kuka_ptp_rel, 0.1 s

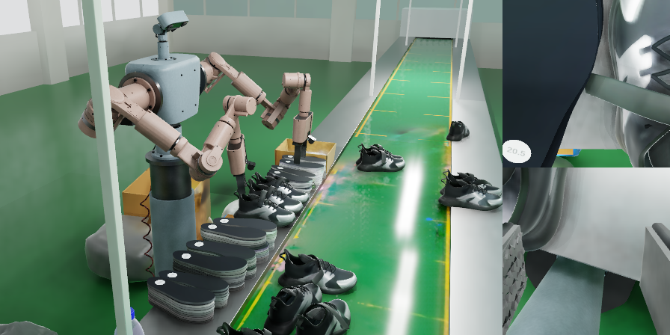R joints -39 103 36 -95 40 120 59, 305 -13 163, 9 13 -99, 28 -95 -10, 43. L joints -136 -73 136 -106 -53 123 -61, 429 337 180, -5 0 -100, 0 -100 0, 81. Camera 948 -1676 890, -32 88 -34, 94 34 0

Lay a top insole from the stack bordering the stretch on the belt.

R: PTP_REL {A1 0.23, A2 -3.27, A3 -0.80, A4 -4.95, A5 1.03, A6 1.07, A7 2.08}
R: GRIP(53.6)
L: GRIP(81.5)
